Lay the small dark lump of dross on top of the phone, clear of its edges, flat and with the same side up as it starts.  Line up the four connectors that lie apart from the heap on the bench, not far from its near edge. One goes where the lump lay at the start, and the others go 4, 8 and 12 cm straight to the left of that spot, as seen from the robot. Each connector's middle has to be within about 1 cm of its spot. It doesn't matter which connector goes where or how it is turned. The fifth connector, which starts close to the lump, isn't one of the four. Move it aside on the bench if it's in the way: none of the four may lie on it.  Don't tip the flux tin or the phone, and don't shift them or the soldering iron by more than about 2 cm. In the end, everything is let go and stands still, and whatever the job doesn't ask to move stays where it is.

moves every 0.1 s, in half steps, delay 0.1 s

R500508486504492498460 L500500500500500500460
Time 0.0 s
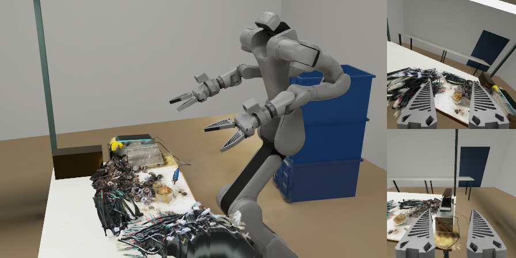C520 R476654759413537468466500594119e634615795 L519651636412535467456469584119e668614707

R498514474508484496460 L500500500500500500460
R493524450516470494460 L500500500500500500460e519494466
R493532430520458492460 L500500500500500500460e527492454
R493534416524450494460 L500502502498502498469
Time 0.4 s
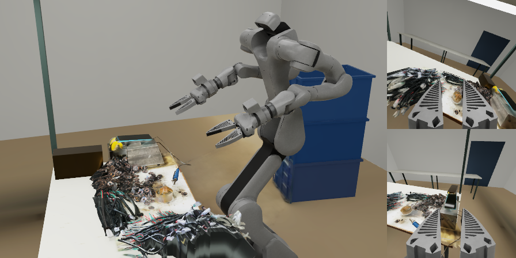C520 R476659752420544459452494587054e627622801 L519650636412535467456469584053e669613705

R491536410526448496481 L502502500500500500494
R491540412528448496500 Le523490454
R491538414530448498500 Le527490442
R495538408530446500500
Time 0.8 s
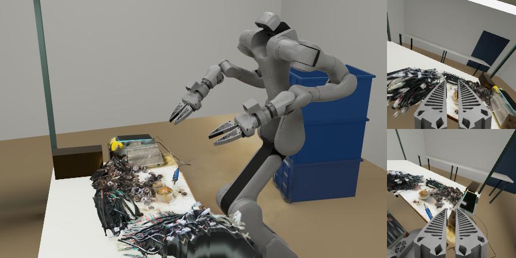C520 R476668734441557443423484562024e598638817 L519651636412535467456469584033e672612700

R495538412532448502500
R493538416534450501500 Le515492460
R487534418534450503500 Le517492454
R477526420532452508500
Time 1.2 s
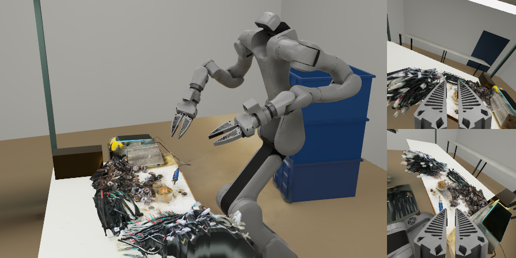C520 R481681711471574440404477518024e554640823 L519651636412535467456469584033e674611694

R471522420532454510500
R467518416534456509500e307440417
R463516409534454511500e316434389 Le508496472
R466516396538450511500e330426357 Le508496472
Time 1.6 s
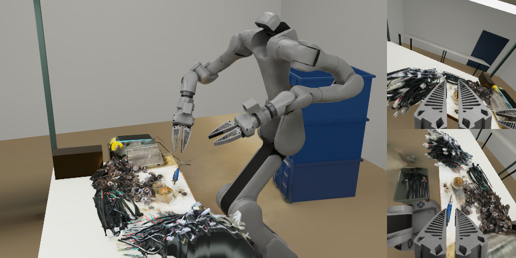C520 R485692697489587451404478482024e520632810 L519651636412535467456469584033e675611692

R468514384540448513500e351418328
R474512376538448513500e381414308
R478506374534452511500
R492516384534456507500
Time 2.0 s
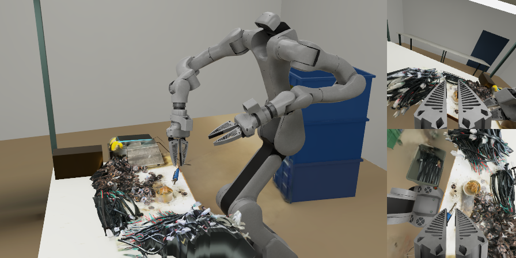C520 R485701677499597477418486445024e500619778 L519651636412535467456469584033e676610689

R506528392536456505500
R511530414530464506500 Le504498482
R513530432524472504500e556462357 Le504498480
R509532460512486502500e541478417
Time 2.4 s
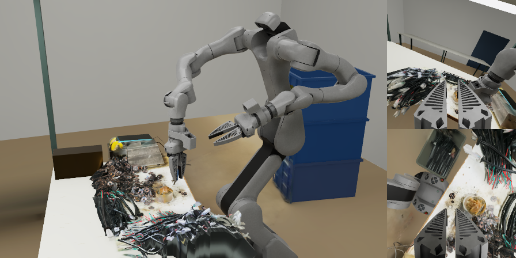C520 R487711663501600501434501425024e502611748 L519651636412535467456469584033e676610688

R498524472500494502500
R502520494
R506512500
R504504500
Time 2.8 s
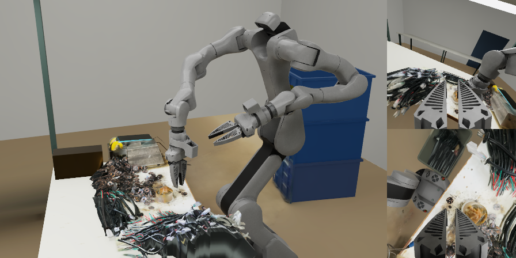C520 R486713660500600500436500423024e506610740 L519651636412535467456469584033e676610687

R502504500
hold
R502502500
R502502500
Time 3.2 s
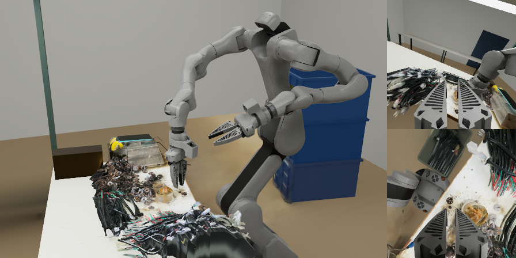C520 R486714660500600501436500423024e507610740 L519651636412535467456469584033e676610687

hold
R504510504
R508518506
R506522506
R502524506
R500520502
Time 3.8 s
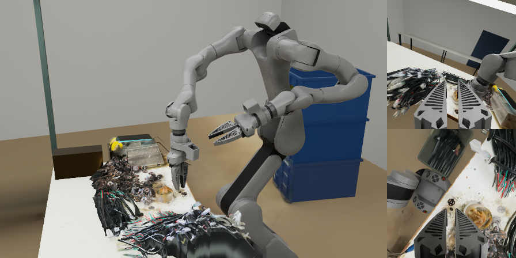C520 R488718661500600500436500423024e507611740 L519651636412535467456469584033e676610687

R500516500e502494494
R498512500e498490494
R492500494
R494500496
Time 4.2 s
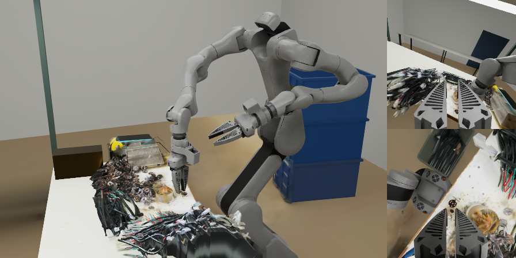C520 R488721661500600501436501423024e508611739 L519651636412535467456469584033e676610687

hold
hold
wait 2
R500500500500500502495
R500500500500500502495
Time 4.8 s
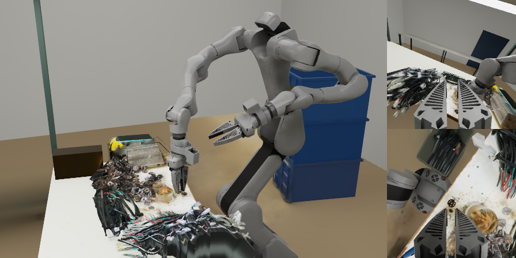C520 R488721661500600501436500423023e508611739 L519651636412535467456469584033e676610687

R498500500500502500495
R496502502500502500495
R500502500500500500495 L492508500498508494500
R504502498500500500495 L486518502496516490500e495518448
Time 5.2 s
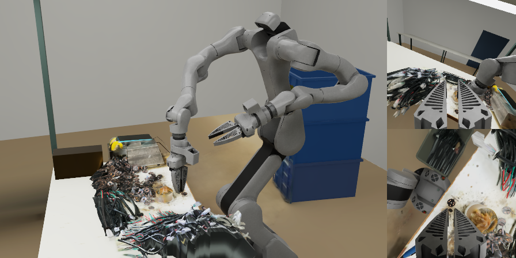C520 R487721661499600501436500424015e508611739 L519651636412536467456470585033e676610685

R502500498500500500495 L472528512494532484500e485534410
R500500500500500500495 L466544515492544476500
R498482502500500500495e484478502 L458550521488550474500
R498464500e474466504 L456550521484552474500
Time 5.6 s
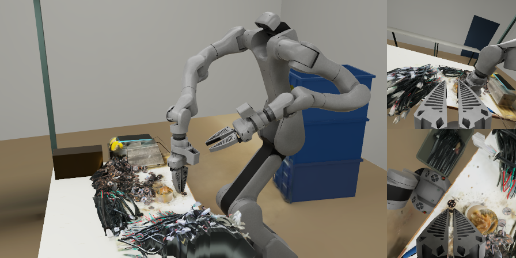C520 R489721661501600501436501423010e507610740 L514660637413548489477480595033e670616663

R480446506 L458550519482554474500
R476444518 L460552517482554474500
R465444541500504502508 L462552517480552472500
R453444553 L464554519478552472500
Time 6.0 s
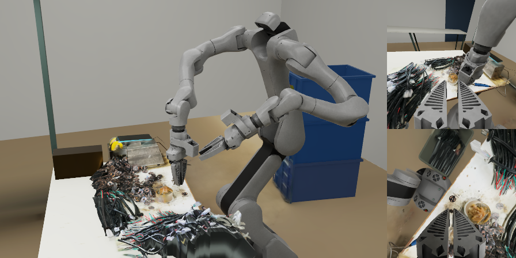C520 R486711665499600501436500423010e500603745 L506672641424564513511493599033e653615633

R435448573 L466552517476552474500
R427450585500506500500 L466552511472552474500
R425450591500506500500 L464546509472550476500
R425452593500506500500e461442585 L460538501470548478500
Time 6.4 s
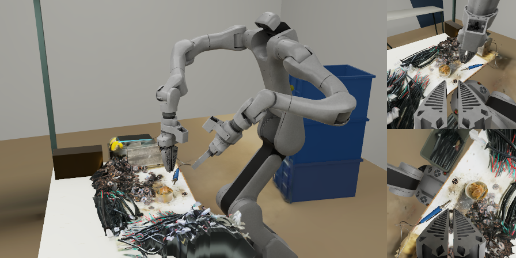C520 R475702678499600500434500425010e491596758 L503685648444578526542500591033e631604612

R425454595e469442582 L454530497466546481500
R419448587498506502500 L444524493464548481500e336498472
R423450591 L442530501462552477500e314518487
R425454595500504500500 L436532515460558473500e288512503
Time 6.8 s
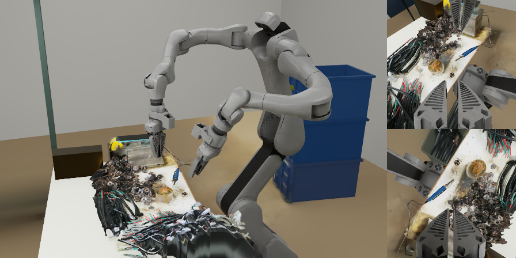C520 R459693699500600500431500427010e486586776 L501698651467591525569505572033e601597604

R423452593500504500500 L432532523456560471500e266496524
R423452593 L432534525452560469500e255476548
R423454593500504502500e503458558 L438530519454554471500e273460563
R423456593e505460550 L444522513458548475500e299448579
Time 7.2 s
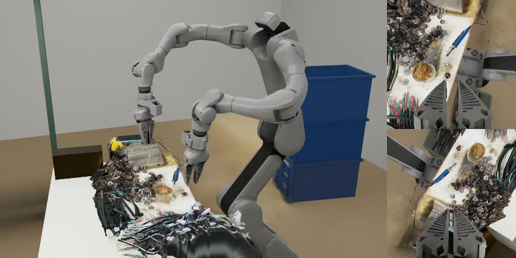C520 R445685718500600501430501429010e485580789 L498711657494599512589500546033e572598608

R433460571 L448510503472530488500e373458562
R447476563 L452502505488514502500
R467502543 L486508504
R482520522 L498504504
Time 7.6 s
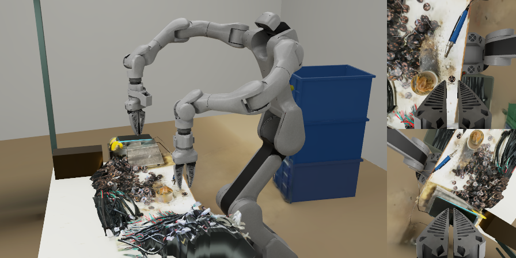C520 R434680730499600500429500429010e486576795 L493714657501600499594500534033e552594617

R494524510e498492492 L496500500
R498518506e498484490 L496500498e490480502
R494496492 Le490480502
R496494494 L490492498
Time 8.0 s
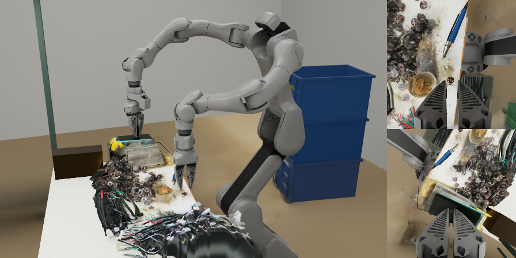C520 R434684731499600501429500429010e486575795 L492714657500600499594500533033e551593617

hold
L508502504
L504502502
hold
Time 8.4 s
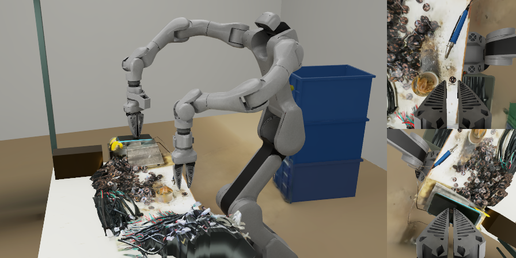C520 R434684731499600500429500429010e486575795 L492714657500600499594500533034e550592617

hold
hold
hold
R500498500500500500521 L502510500
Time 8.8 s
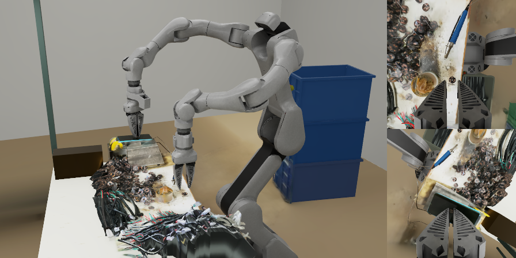C520 R434684731499600500429500429010e486575795 L492714657500600499594500533034e550592617

R500498500500500500521 L504518500
R506490492500500500513 L506524502
R510480484 L504526502
R523486458e496476472 L502522502
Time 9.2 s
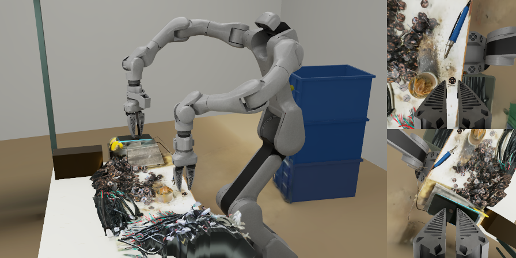C520 R434683730499600500430500429029e486574794 L492717657500600499594501533034e550593618

R535496431e491480454 L502518502
R531504434 L502512500
R527512444 L500510500e496496502
R523522452 L500508500e496494502
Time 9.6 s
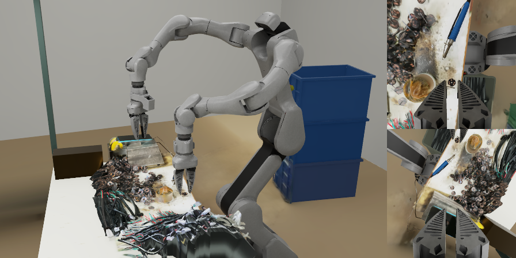C520 R441683718499600501429500429030e485572787 L493721657500600499594500533034e550595618

R521530460 L496500500
R518540470
R516546474
R512554482
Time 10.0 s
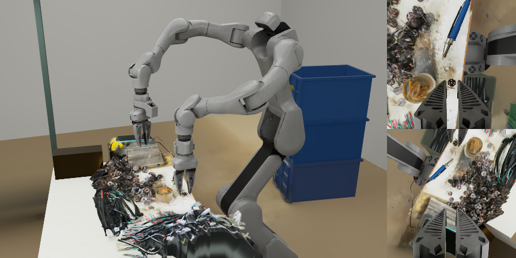C520 R444690712499600501430500429030e485576782 L493721657500600499594500533034e550594619

R508558486
R504576494
R504592496
R506582500
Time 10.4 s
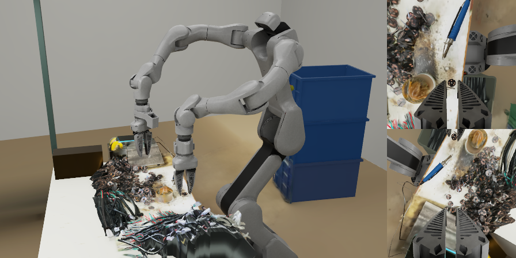C520 R444704710499600500429499430030e485584778 L493721657500600499594500533034e550594619

R506566502
R502536504
R502516504
R498504502
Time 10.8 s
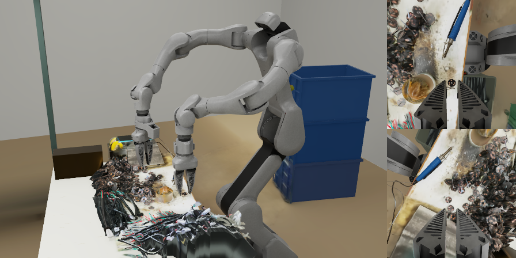C520 R445712710500600500429500430030e486590776 L493721657500600499594500533034e550594619

hold
hold
hold
hold
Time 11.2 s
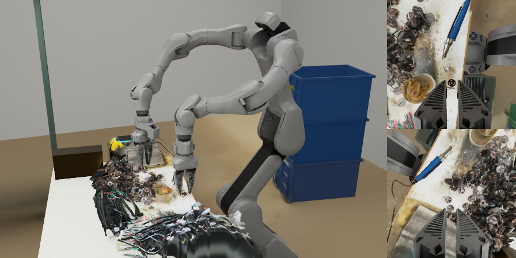C520 R445712710500600500429500429030e486591776 L493721657500600499594500533034e550594619

hold
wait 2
R500500500500500500495 L498500500500500500495
R500502500500500500495 L498502500500500500495
R500512500502500500495 L500502500500498500495
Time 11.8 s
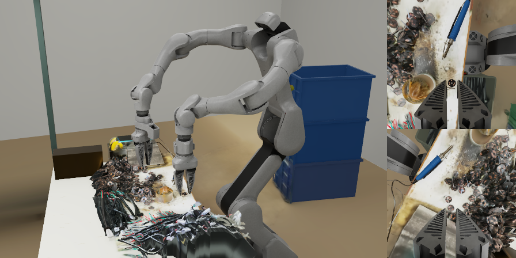C520 R445713710499600500429500429025e486591775 L492721657500600499594501533029e550594619

R500520500502500500495 L502502498500498500495
R504522500500500500495 L502500500500500500495
R504522502500500500495 L498500500500500500495
R500518502500500500495 L498484498500500500495
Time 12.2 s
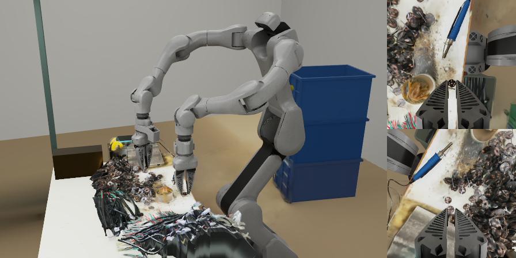C520 R445716710499600501429500429019e487593774 L493721658500600499594500533023e550594618

R500516502 L498468496500500500495
R500514502 L494462482500502500495
R502512500 L490464470500502500508
R502506500 L481466456500504500500
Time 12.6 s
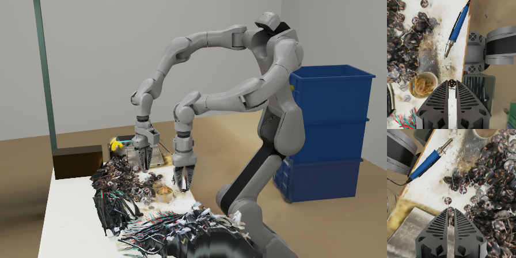C520 R445719710499600501429500429016e487595774 L491715655500600499595500532022e550590617

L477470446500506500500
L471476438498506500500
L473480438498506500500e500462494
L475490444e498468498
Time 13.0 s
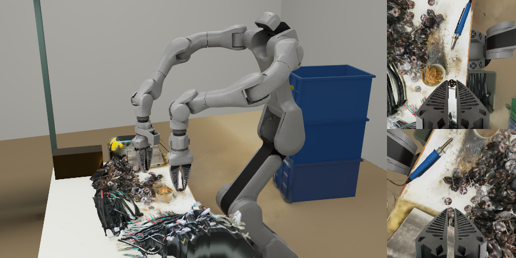C520 R445719710499600501429500429016e488595773 L488711645502600499596499527022e551585615

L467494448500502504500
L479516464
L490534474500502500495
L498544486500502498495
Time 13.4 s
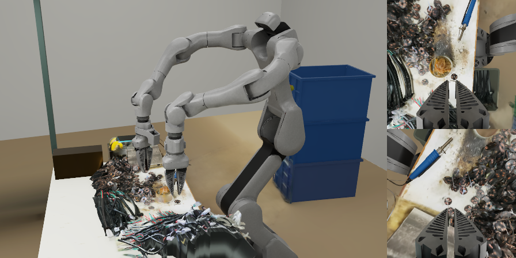C520 R445719710499600501429500429016e488595773 L484713637500600500597500526017e551583615

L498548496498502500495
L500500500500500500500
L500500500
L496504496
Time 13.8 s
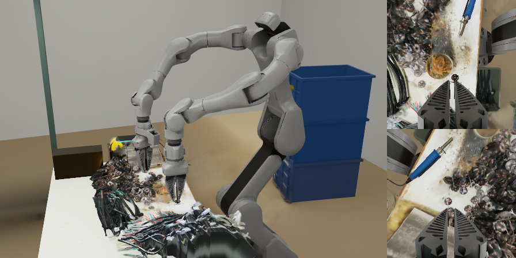C520 R445719710499600501429500429016e488595773 L483716637500600499597500526012e550586616

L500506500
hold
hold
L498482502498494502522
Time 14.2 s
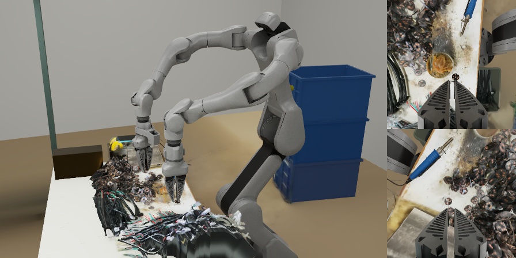C520 R445719710499600501429500429016e488595773 L483717637500600499597500526012e550585616

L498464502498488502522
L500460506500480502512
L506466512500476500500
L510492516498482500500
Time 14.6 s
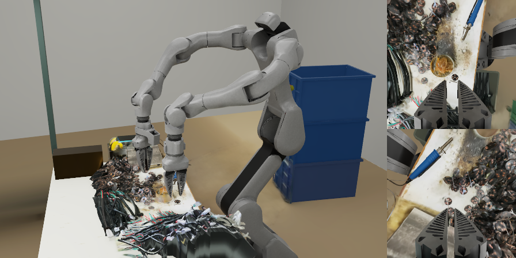C520 R445719710499600501429500429016e488595774 L484711639500600499593500537033e550584616

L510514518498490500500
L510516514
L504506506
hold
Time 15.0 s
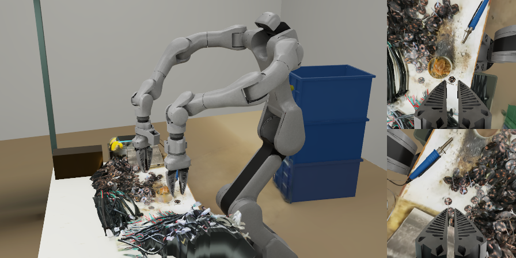C520 R445719710499600501429500429016e488595774 L485713641500600499591501541033e550585616

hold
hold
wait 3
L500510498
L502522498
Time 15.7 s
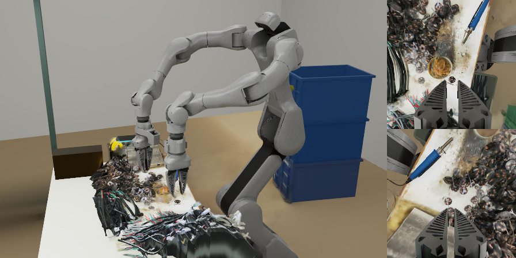C520 R445719710499600501429500429016e488595774 L485713641500600498591501541033e550586616

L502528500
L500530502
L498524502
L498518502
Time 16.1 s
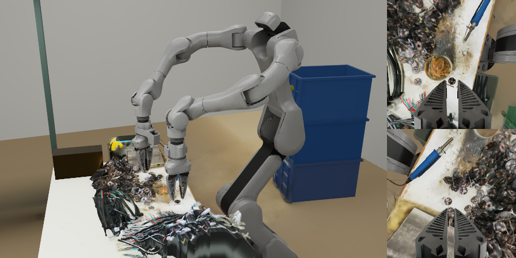C520 R445719710499600501429500429016e488595774 L485719641500600498591501542033e550588617

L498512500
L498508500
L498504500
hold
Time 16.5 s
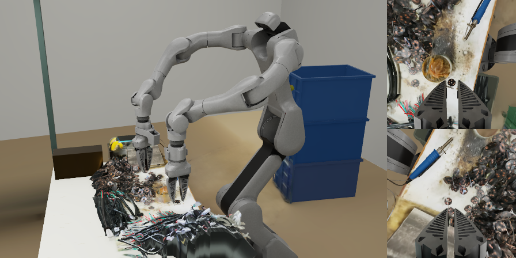C520 R445719710499600501429500429016e488595774 L486720641500600499591500542033e549590618

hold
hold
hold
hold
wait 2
